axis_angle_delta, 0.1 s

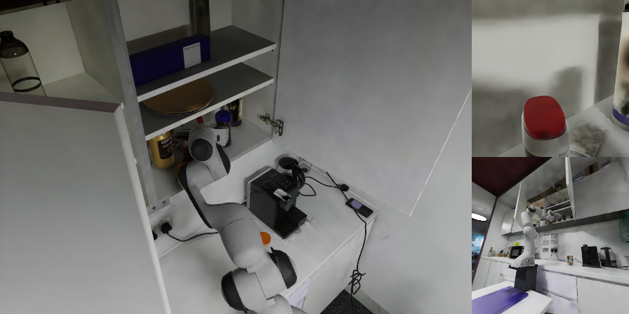R 578 -126 784, 77 -52 -37, -58 -81 -5, 53. Camera -359 496 1584, 58 -49 -64, -65 -76 0

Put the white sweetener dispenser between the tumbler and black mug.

position: 1.3 -0.8 -0.2; rotation: -0.24 0.41 -0.88 2.4; gripper: 5.5
